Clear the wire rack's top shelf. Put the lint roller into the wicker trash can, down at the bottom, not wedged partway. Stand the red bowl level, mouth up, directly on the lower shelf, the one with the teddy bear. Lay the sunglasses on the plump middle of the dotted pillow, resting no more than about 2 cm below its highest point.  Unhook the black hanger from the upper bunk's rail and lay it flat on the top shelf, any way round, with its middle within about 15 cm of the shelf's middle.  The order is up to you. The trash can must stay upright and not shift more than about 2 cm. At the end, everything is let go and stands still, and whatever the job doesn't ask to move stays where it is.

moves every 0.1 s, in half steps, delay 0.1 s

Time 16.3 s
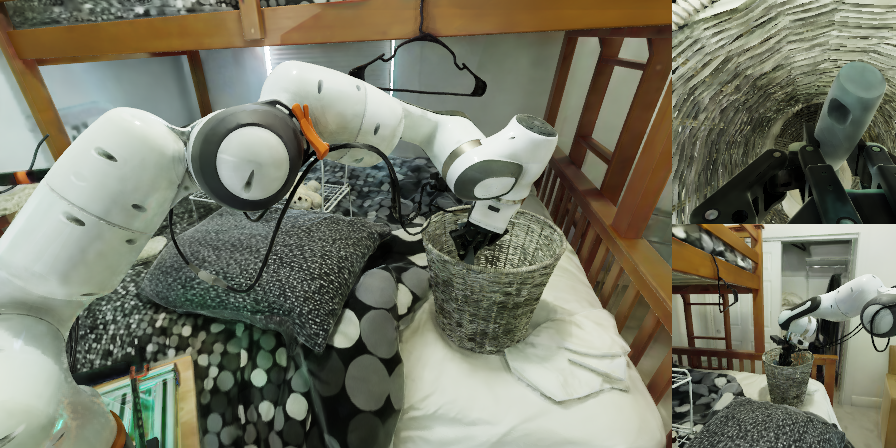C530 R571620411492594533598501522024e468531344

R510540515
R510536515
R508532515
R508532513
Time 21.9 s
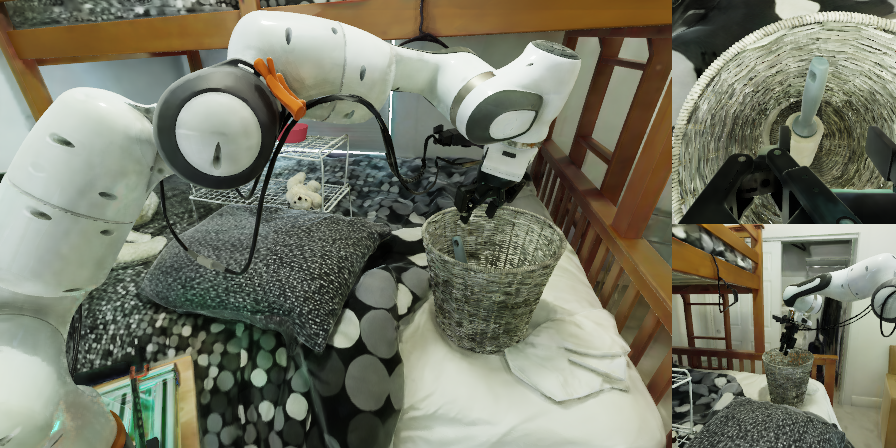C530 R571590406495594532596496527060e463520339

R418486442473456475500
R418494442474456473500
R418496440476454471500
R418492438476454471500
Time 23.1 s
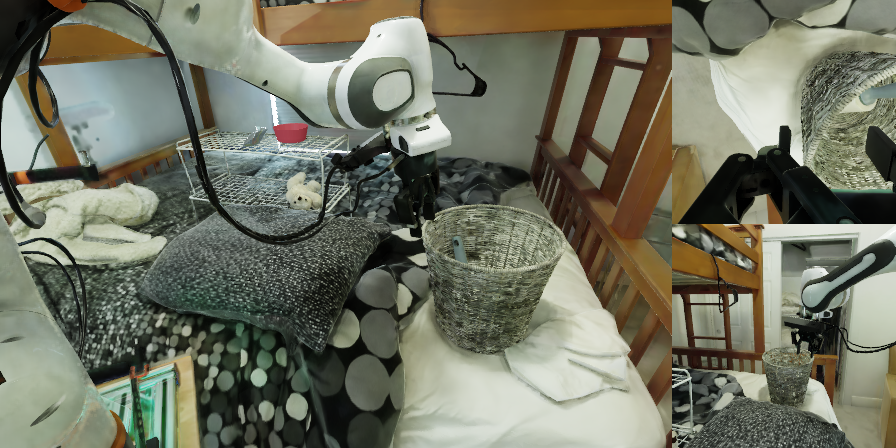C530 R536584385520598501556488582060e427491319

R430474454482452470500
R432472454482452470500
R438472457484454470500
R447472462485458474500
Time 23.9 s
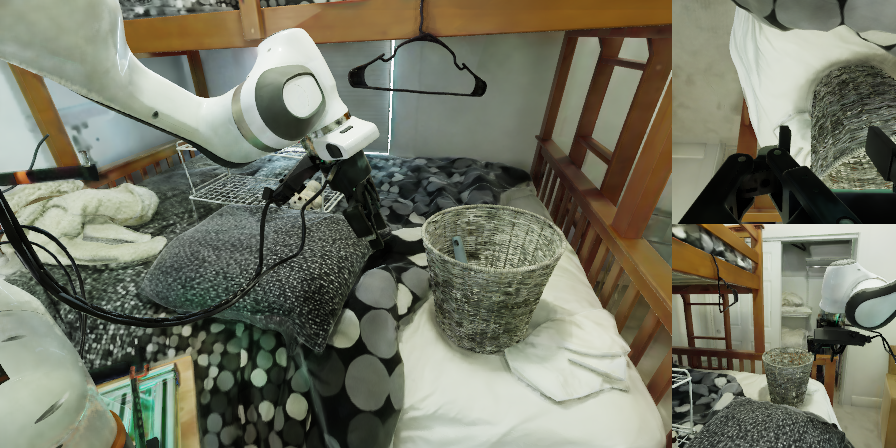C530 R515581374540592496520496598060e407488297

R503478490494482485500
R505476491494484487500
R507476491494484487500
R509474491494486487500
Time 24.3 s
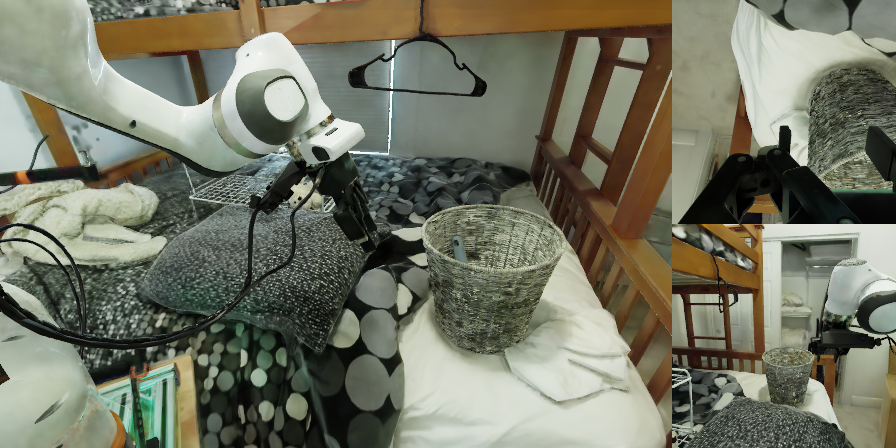C530 R512581372543590496513498599060e404489292

R511474491494486487500
R513474492496486486500
R518474496497490488500
R522476497499492490500
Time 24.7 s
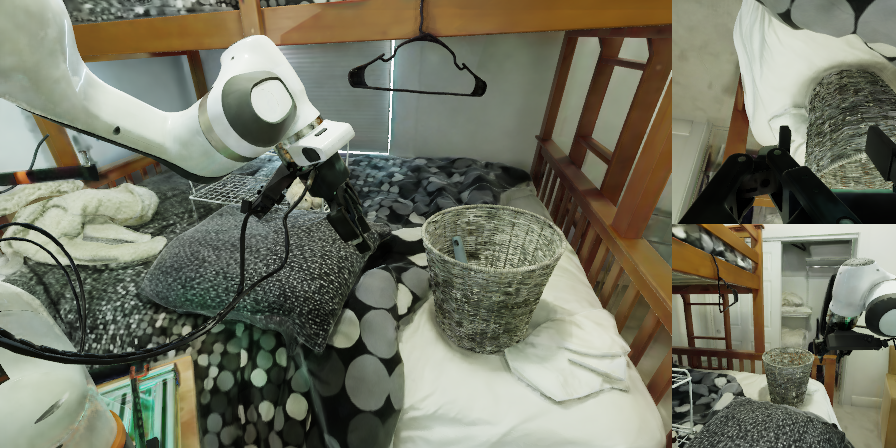C530 R509581371546589497509500600060e401489289

R526476501499494490500
R531478502499494490500
R531478502499496492500
R531478502499496492500
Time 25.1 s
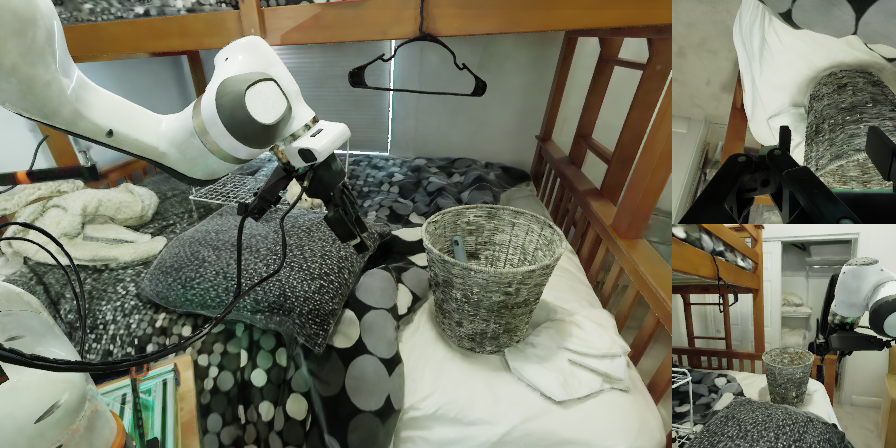C530 R509580370547588497507499600060e400490288

R527480503497496494500
R521484503
R515490506
R509496505
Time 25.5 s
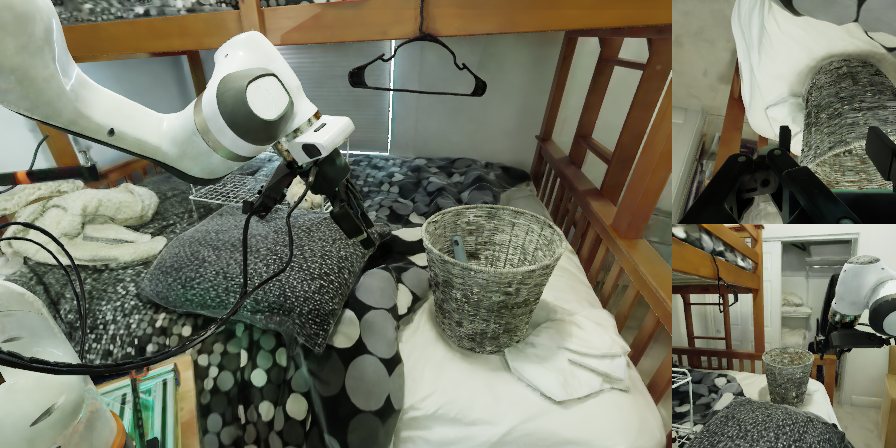C530 R511578370549587498505500600060e400490289

R504502503
R502504502
R502504500
hold
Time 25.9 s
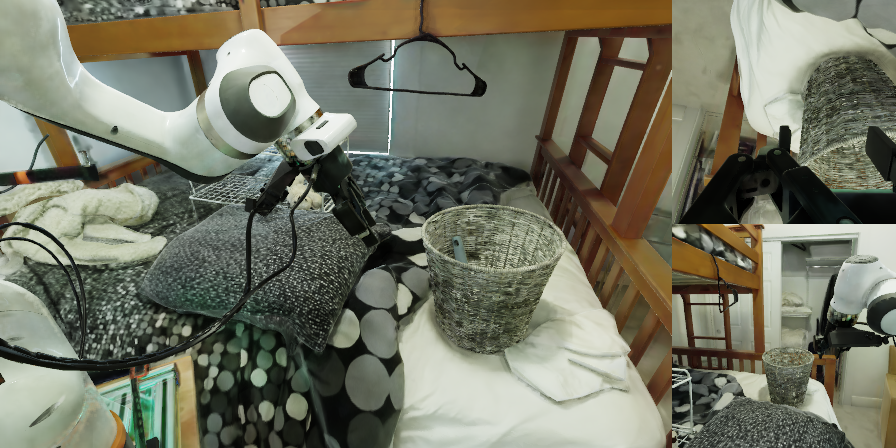C530 R512578371550587498505500600060e400489289

hold
hold
R501496506e502500502
R508484531501498496500e512496513
R519468570501494492500e528494531
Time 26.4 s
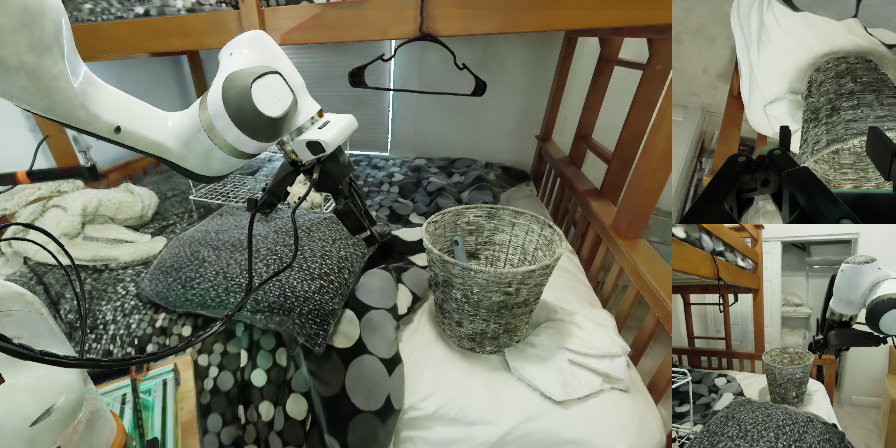C530 R513577371550587497505500600060e401489290

R529450619502488488500e547490555
R532438671504484485500e567488580
R530432720508482483500e580492607
R519430764510478481500e587498632
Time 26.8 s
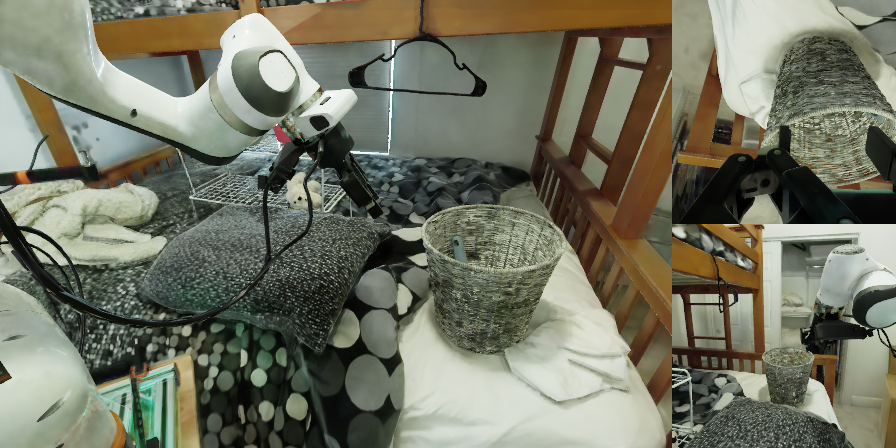C530 R516569387555583502497499600060e405488296

R513456704508486487500e568502608
R498458726510484487500e564510623
R476456755512480484500e560522638
R477462702513484488500e543520605
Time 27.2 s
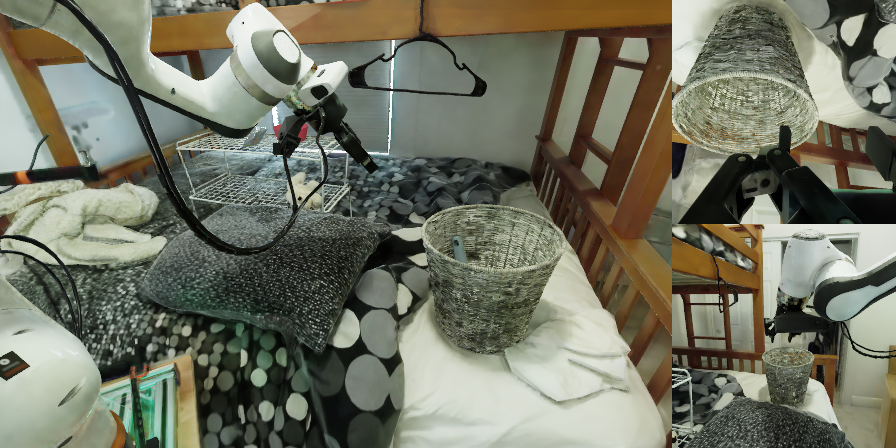C530 R515560420561578512485496599060e415488312

R449464736515480488500e542530624
R424466760517478488500e535544637
R437472703515482490500e524538610
R406478728517480492500e513550623
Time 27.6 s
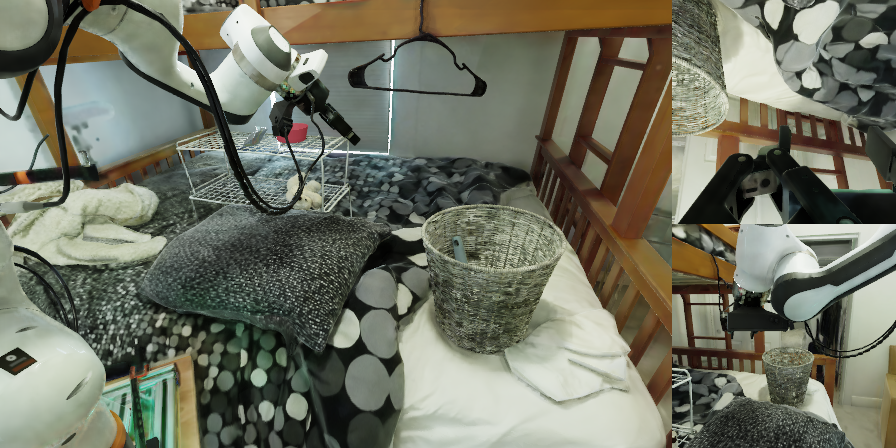C530 R506555454563573525472492596060e420492328

R382482734519478492500e504562630
R352482750523476491500e495574640
R386488688519484494500e493560608
R381496676520484496500e487566602
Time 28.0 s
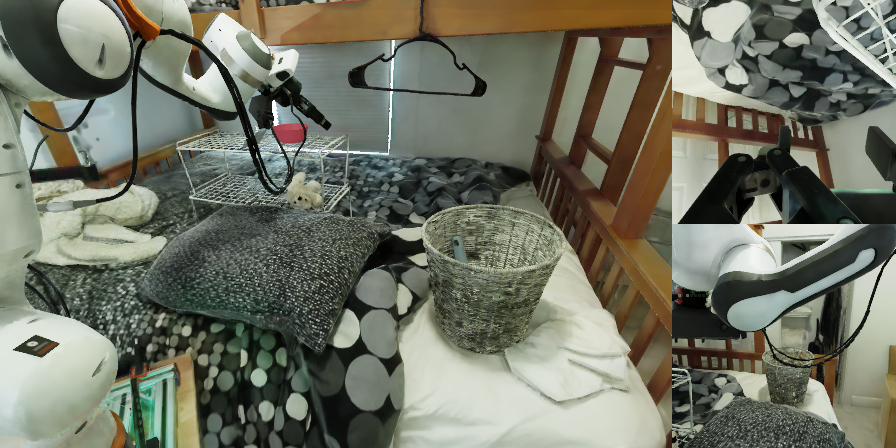C530 R487553486561569539459486590060e421499345

R383496658518484498500e484566595
R376492649520484498500e479568587
R381494630518486500500e477562575
R413494594514492500500e481548557
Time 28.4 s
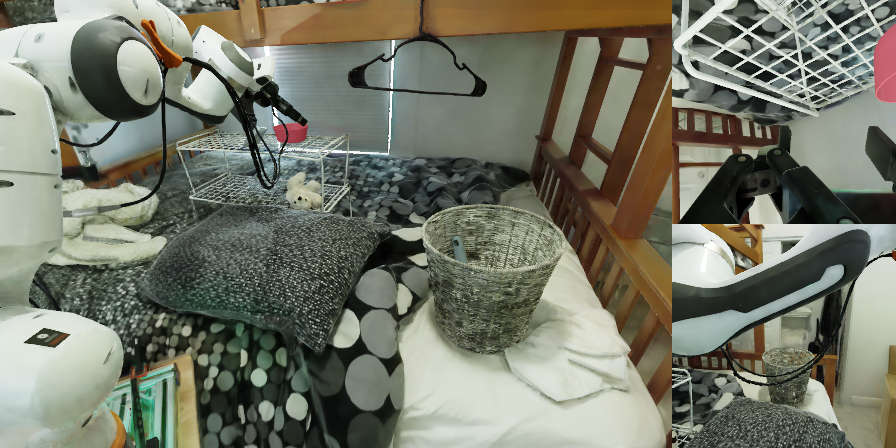C530 R468554508558565549450481584060e419507357

R451492559510496501500e488532536
R480490533508500499500
R494488517506502499500
R493488509
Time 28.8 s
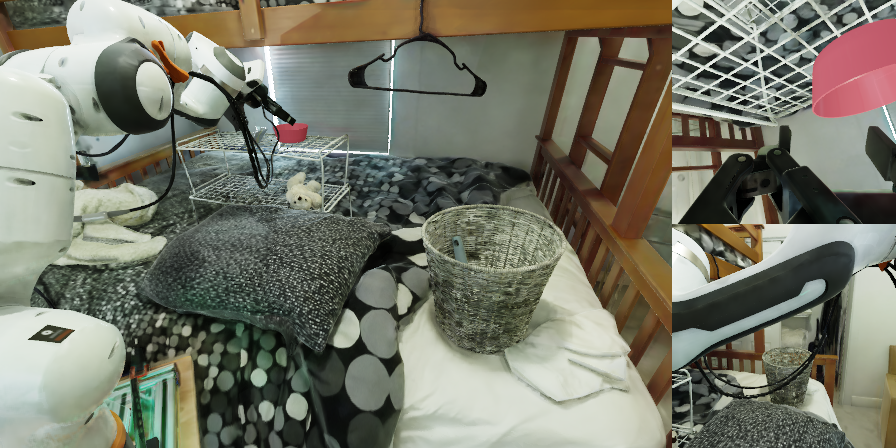C530 R461555516556564553447478582060e417512363

R493488507
R493490505
R492494503
R492498503
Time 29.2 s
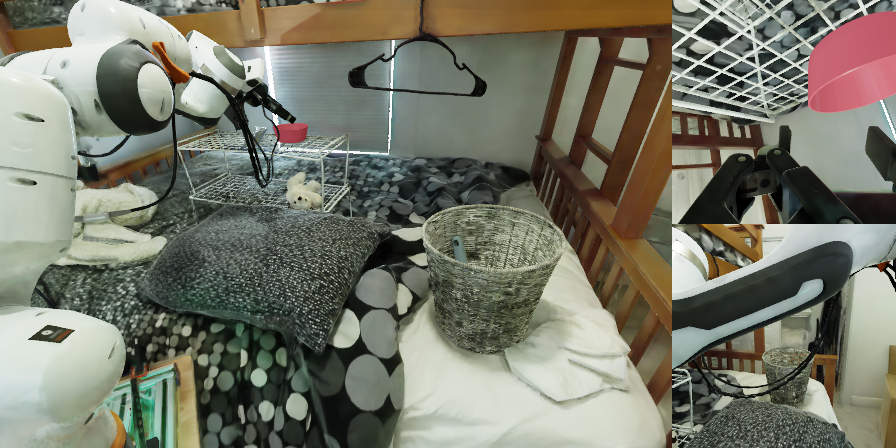C530 R461553517556563554447477582060e417513363

R494500501
hold
hold
hold
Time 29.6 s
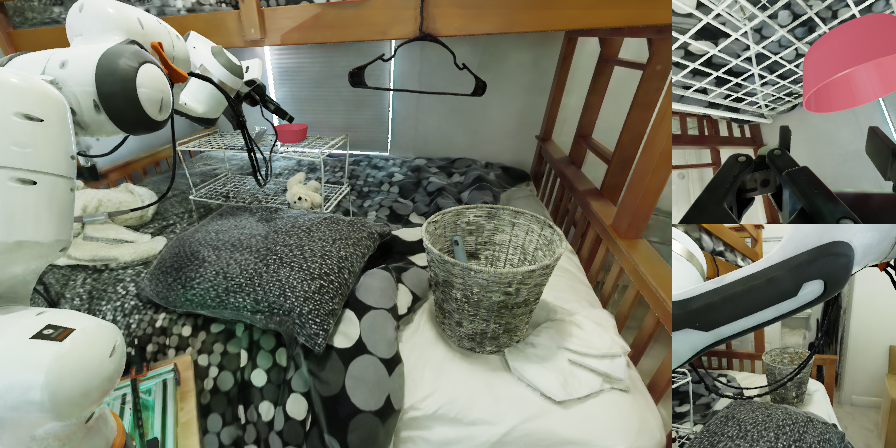C530 R460553517556563554448476582060e416513363

hold
hold
R512524513500500500482
R521542526500500500482
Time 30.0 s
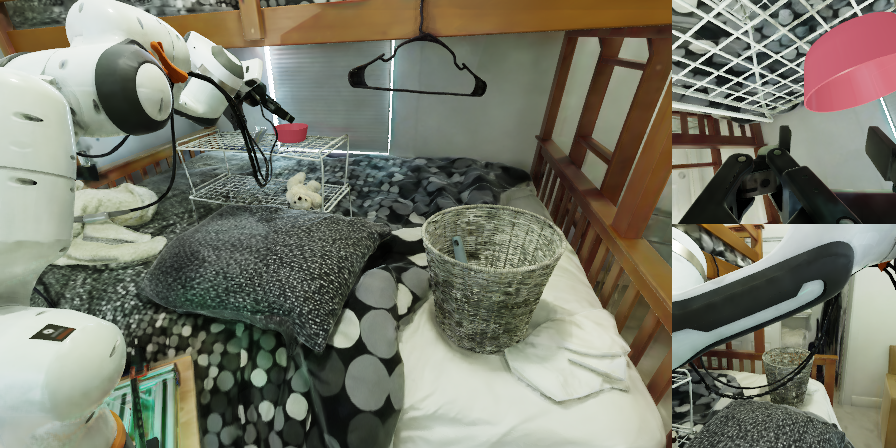C530 R460553517556562554448476582059e416513364

R524548529500500500484
R527550535502498500494
R525544535
R522536533
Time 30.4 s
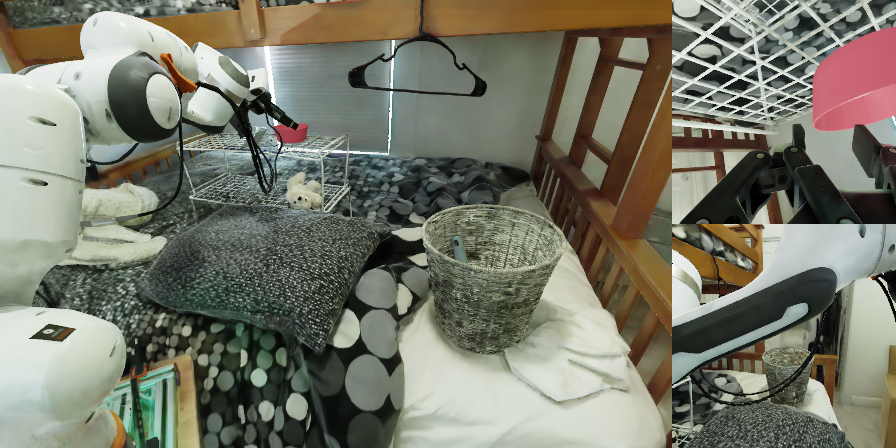C530 R463560520557563552449478583042e417517367

R517522526
R515516522
R514512518
R514512516
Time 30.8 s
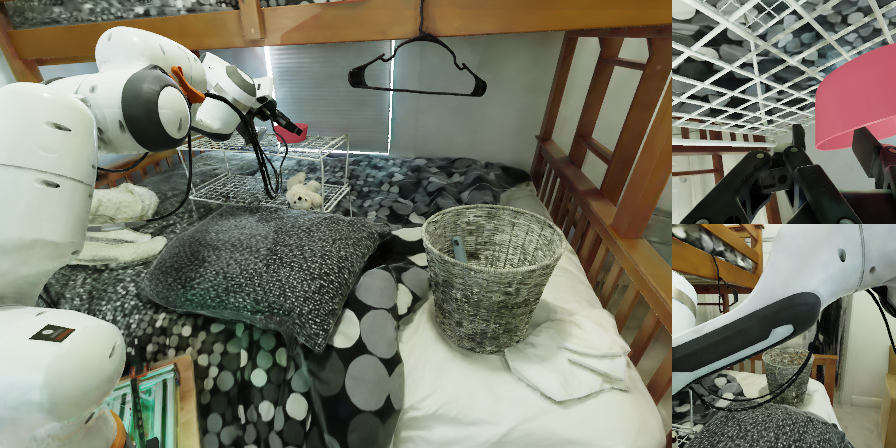C530 R465565522557563553449478583042e418521370

R514514516
R514516516
R512516517
R512514517
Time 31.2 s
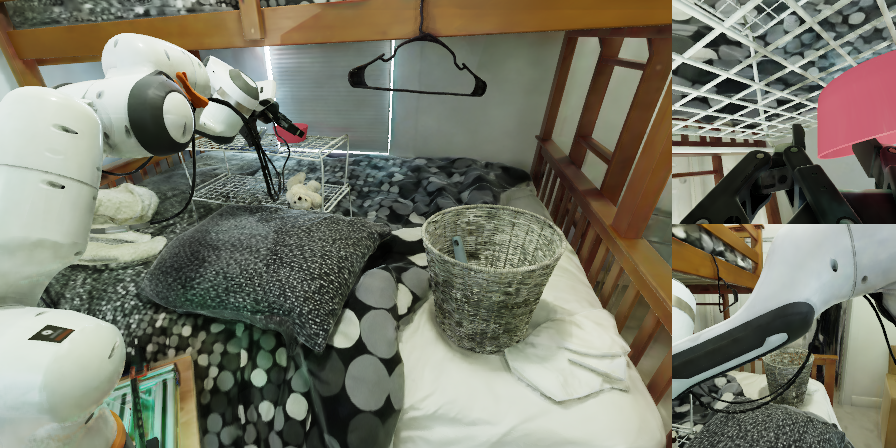C530 R466567524558563553449478583042e419523371

R510508513
R507504511
R507500509
R507498507
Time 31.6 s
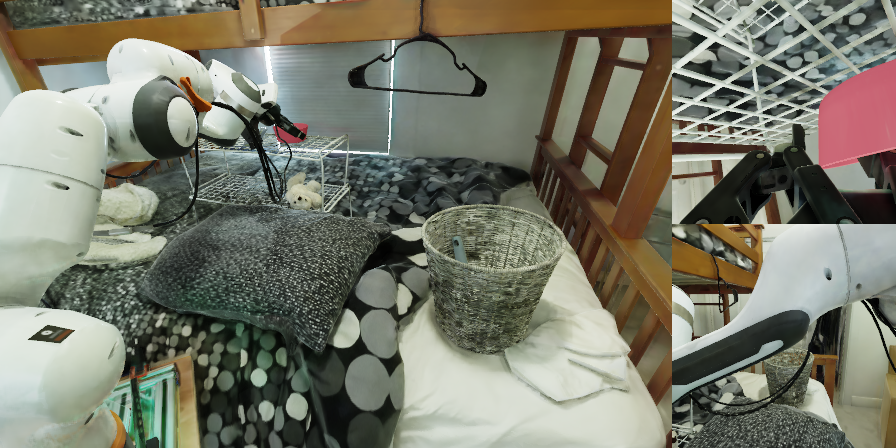C530 R467569525558563553449478583042e419524372

R507498505
R505500505
R504502503
R502502502
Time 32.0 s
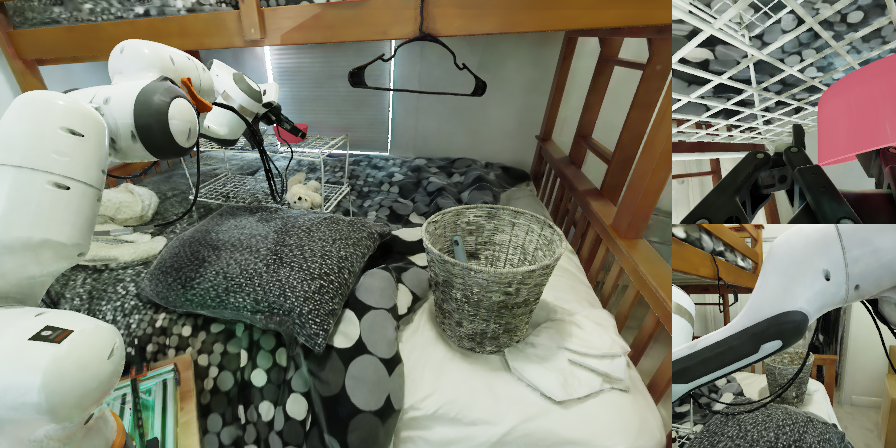C530 R468568525557562554448477582042e419525373

hold
hold
R496500500
hold
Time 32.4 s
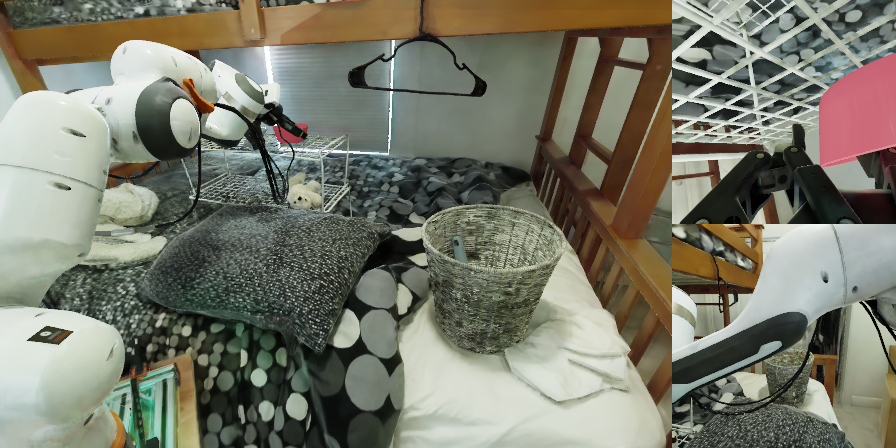C530 R468569526557562554448476582042e420525373

hold
hold
hold
R500500498498500500460
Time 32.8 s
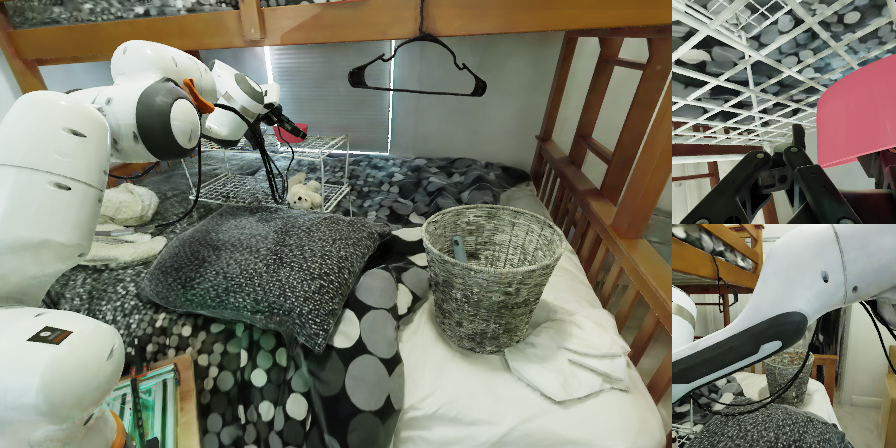C530 R468569526556562555448476582042e420525373

R500500498498500500460
R500500498498500500460
R500500498498500500470
R500500498500502500480
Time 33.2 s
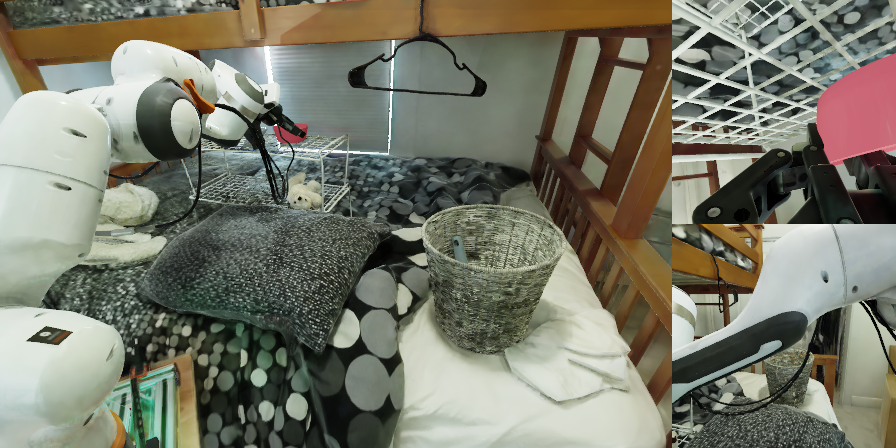C530 R468569526556562555447476582015e420525373

R500500498500502502489
R500502498500502502490
R500502498500502502490
R500502498500502502490
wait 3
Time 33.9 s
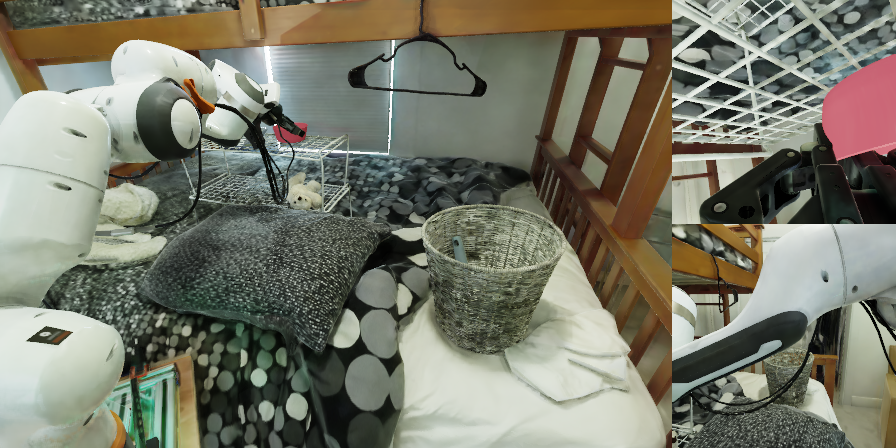C530 R468569526556562555447476582010e420525373

hold
R500466498
R500430498
R498434500
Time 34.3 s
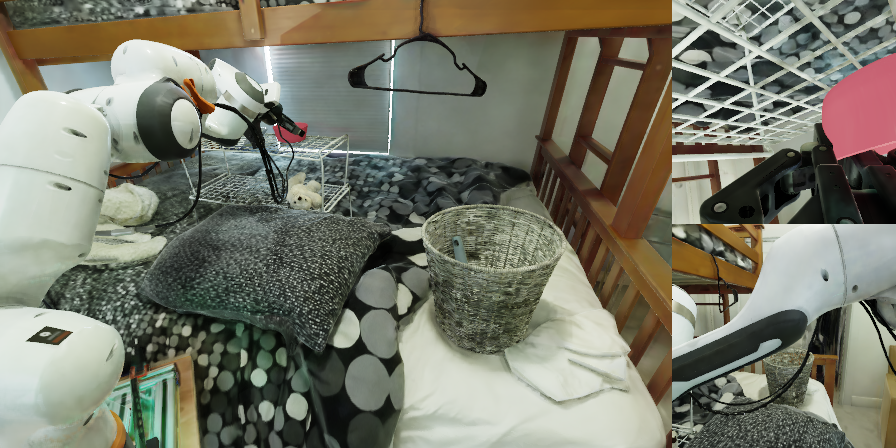C530 R468567526556563554448475582009e420525373

R498450498
R500476496
R501492496
R501496496
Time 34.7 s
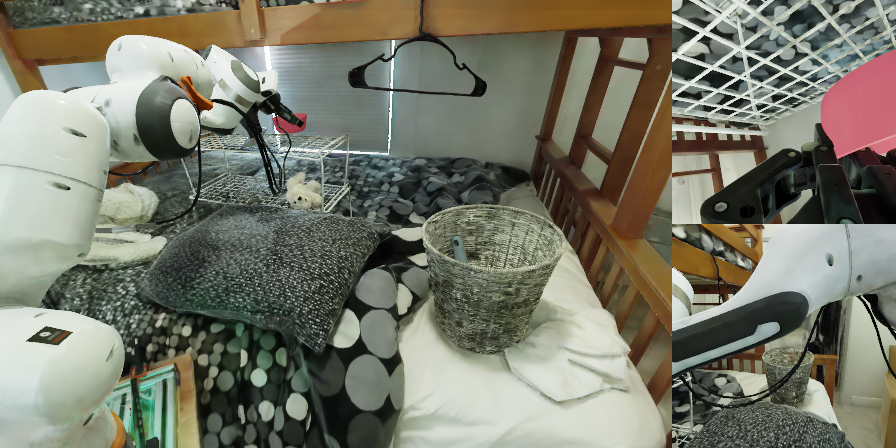C530 R468561526556562554449474582008e420524372

R501496496
R500496498
R500496498
R500496498
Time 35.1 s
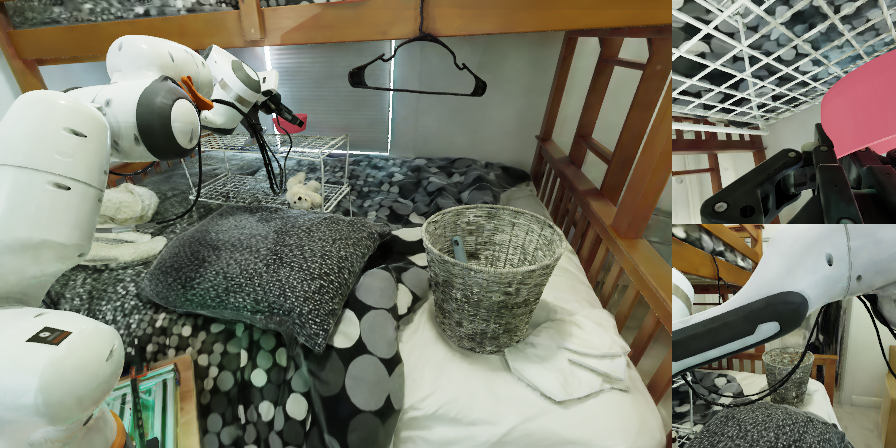C530 R468561526556562554448475582008e420524372

R500496498
R500496498
hold
hold
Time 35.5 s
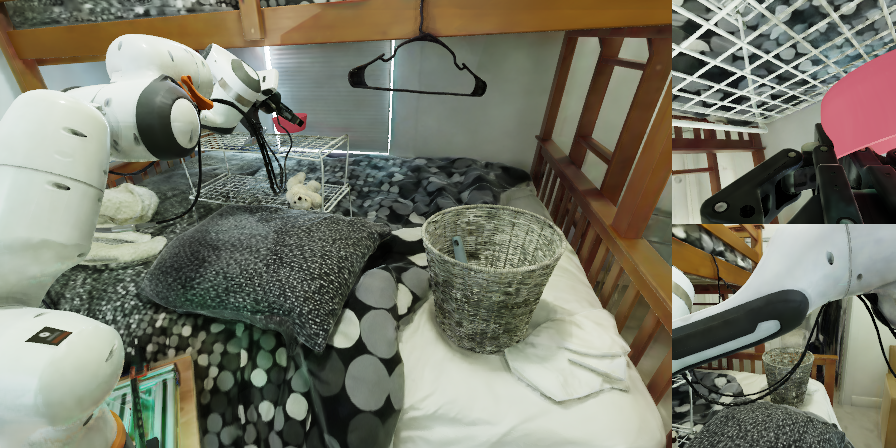C530 R468560526556562554448476582008e420524372

hold
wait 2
R500490472
R503478443
R504466419
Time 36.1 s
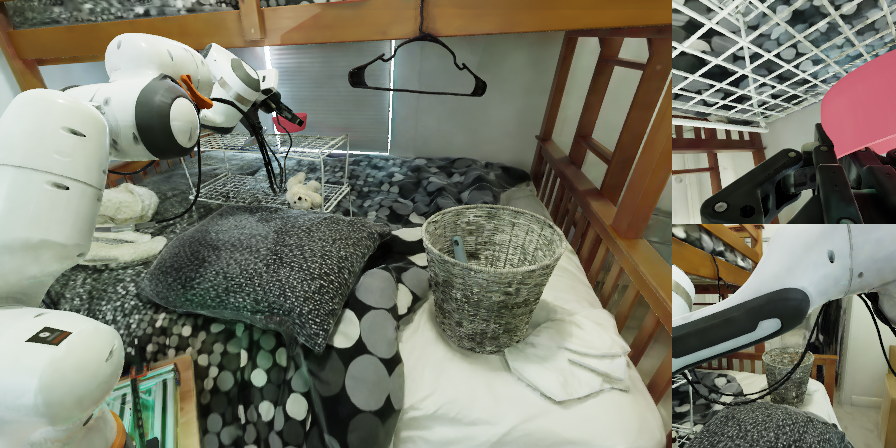C530 R468560525556563554448476582008e420523371

R502468423
R499466415
R499470409
R500470403
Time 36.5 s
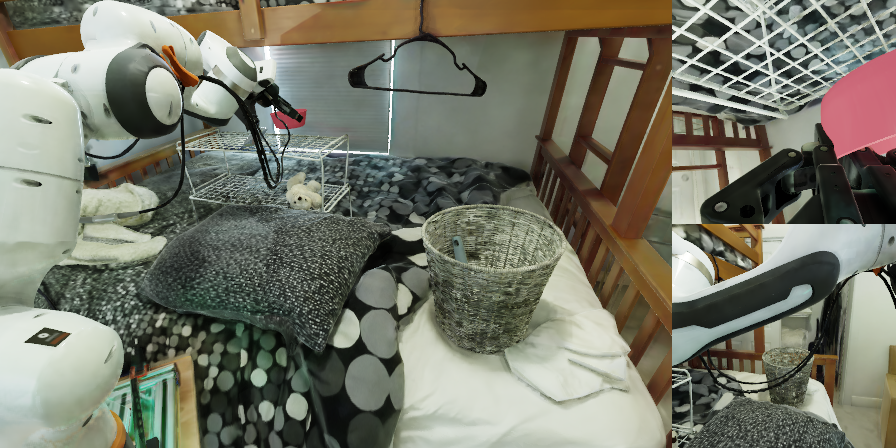C530 R469554515556564553448477583008e419513363

R502478419
R501478413504498500491
R499482409506496499491
R498480402506494499491
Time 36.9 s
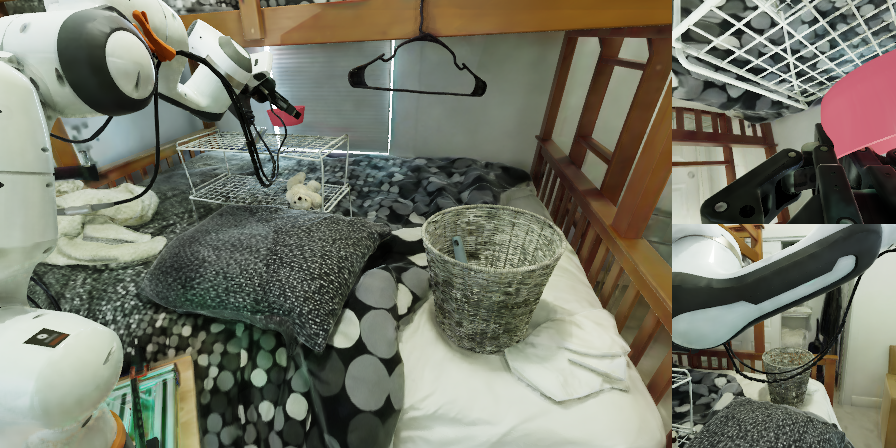C530 R469550504556564552448478583008e418503352

R500484419506496499491
R495490414506494499491
R491494410506490499491
R490498403508488499491
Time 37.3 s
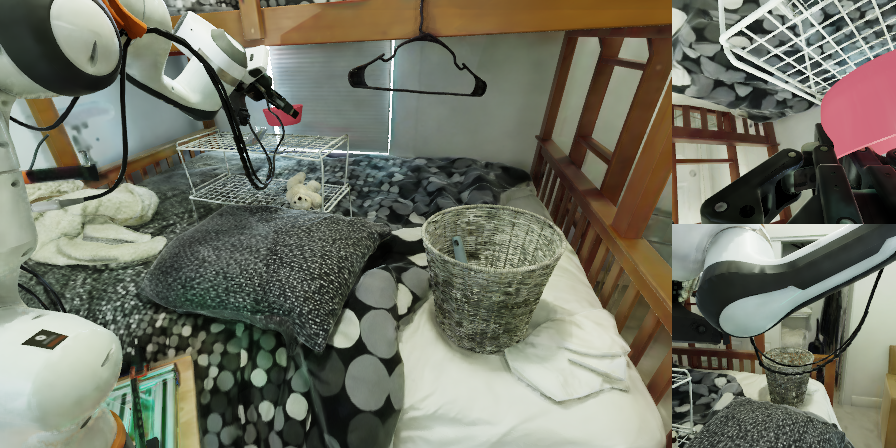C530 R468547492555565553446478582008e417496341

R494500418508490499491
R491500412506488499492
R485502409506486499491
R482504404506484499492
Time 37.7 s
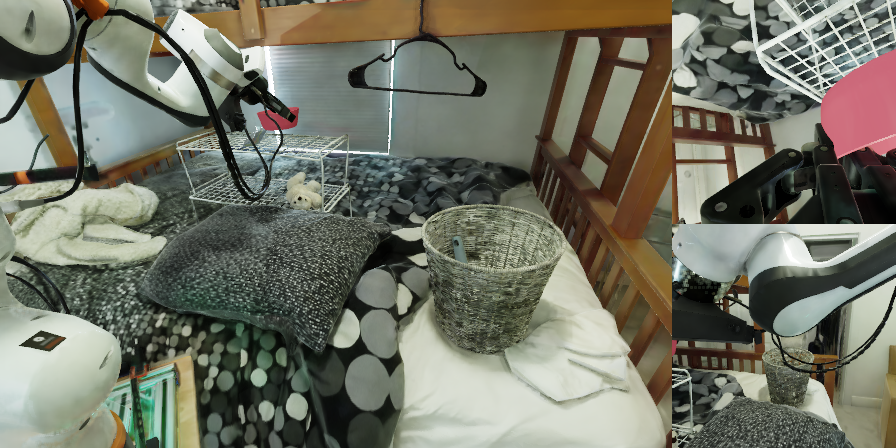C530 R467547480552564556443478579008e415492329

R486502421506486499491
R474520435506486499492
R460538451506484499492
R447556460506484499492
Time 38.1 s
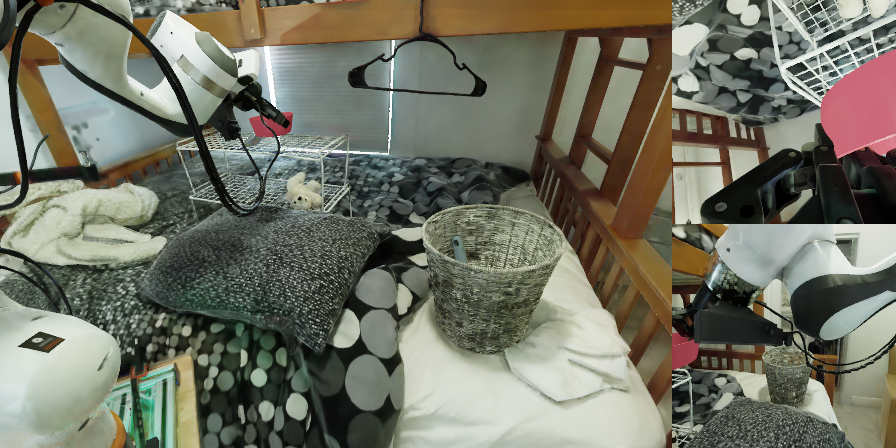C530 R464549469549564559438478576008e413489319

R441566483506486501492
R440568503506490501492
R438568522506490503492
R455550528508492503492
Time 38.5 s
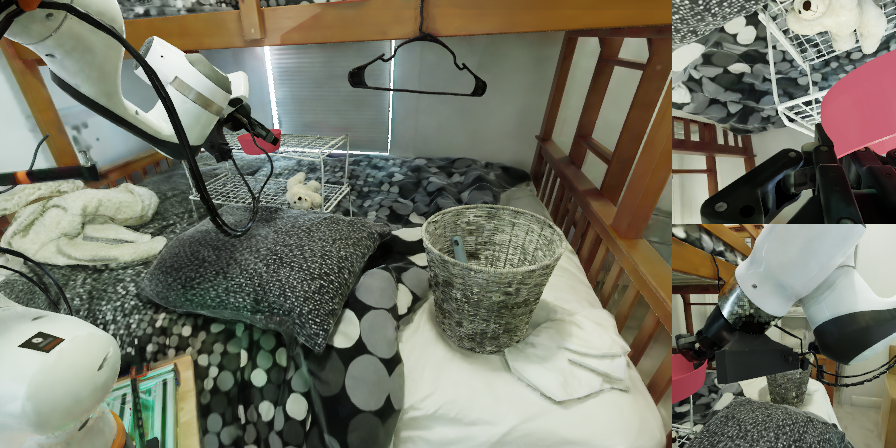C530 R455559465546564561433480572008e412488316

R456554536509494505492
R457560540509494505492
R449568545507492505492
R457556542507492505492
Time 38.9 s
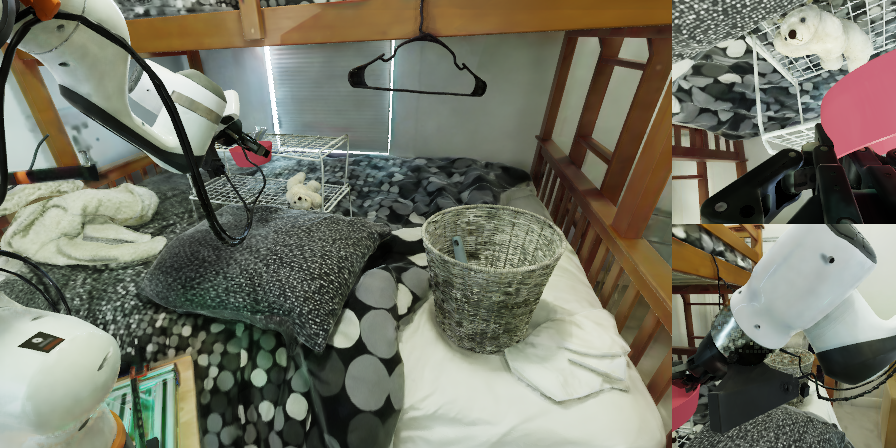C530 R448568467545563563431480570008e412489320

R455556546507492505492
R452556550507492505492
R444564555507492507492
R452554550507492507492
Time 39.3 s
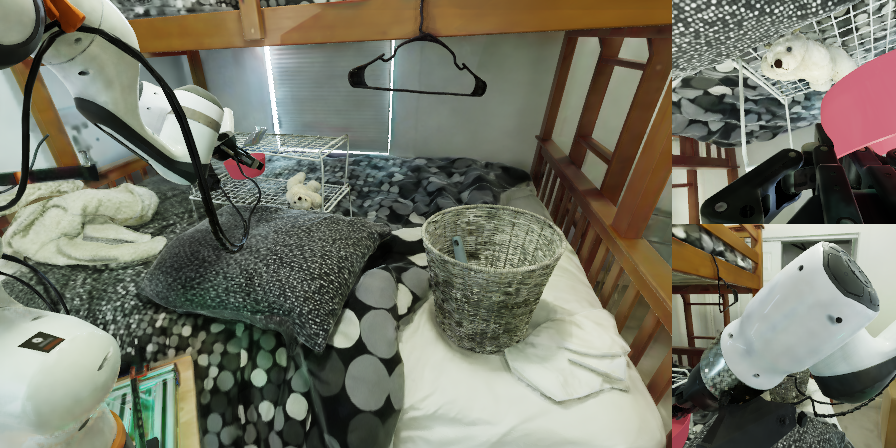C530 R442577469544563564429480568008e413490325

R450556553507492507492
R448560555507492505492
R443568558507492505492
R454556552505494505492
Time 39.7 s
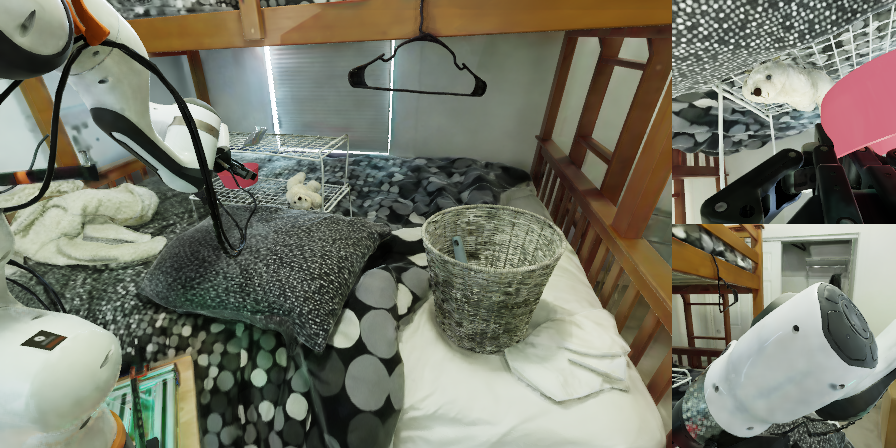C530 R435586473541563566427479565008e413492332

R460554566505496505492
R465552577504496503492
R465556589506496501492
R471548578506498501492
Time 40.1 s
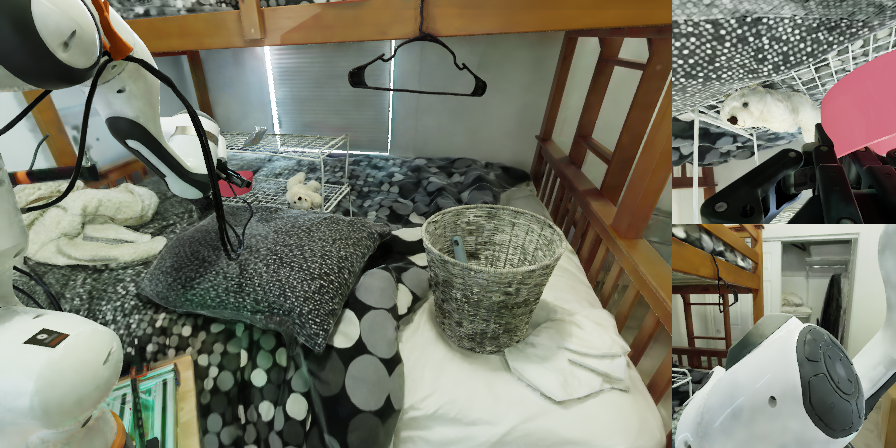C530 R428593479538564567426478563008e414495340

R479544589506498503492
R484536601504500503492
R490534612506500503492
R492530598
